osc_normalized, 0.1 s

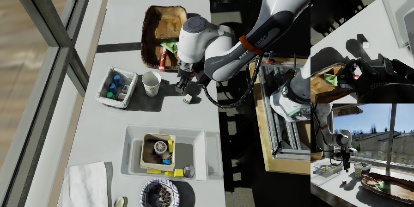R 465 -8 120, -4 0 -100, 51 86 -2, 57. Camera 560 485 904, 3 -46 -89, -100 -7 0

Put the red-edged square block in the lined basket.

[-0.030, 0.003, -0.030, -0.002, 0.002, -0.009, -0.31]
